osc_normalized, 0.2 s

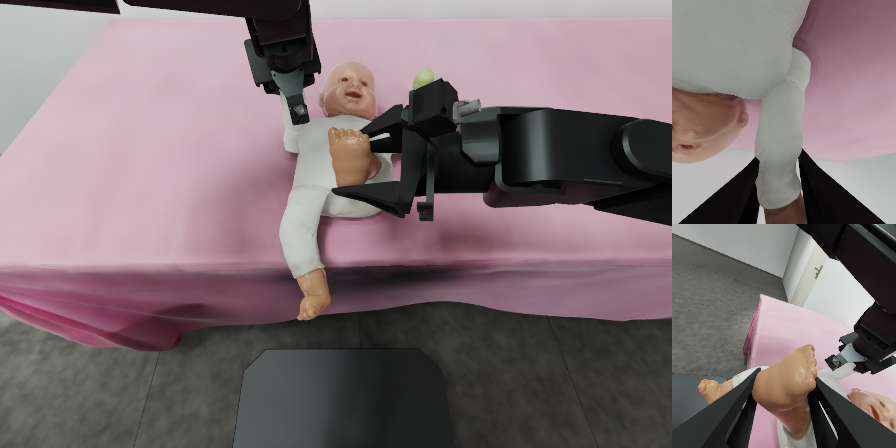R 413 13 201, 19 94 -29, 93 -8 35, 48. L 674 108 123, 49 9 -87, -27 96 -5, 34. Base. Camera 216 26 423, 50 -1 -87, 0 -100 0

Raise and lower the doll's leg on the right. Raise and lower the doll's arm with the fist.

[-0.126, 0.008, -0.083, -0.017, -0.209, 0.005, 0.27, 0.033, 0.080, -0.027, -0.086, 0.197, 0.247, 0.53, 0.000, 0.000, 0.000]
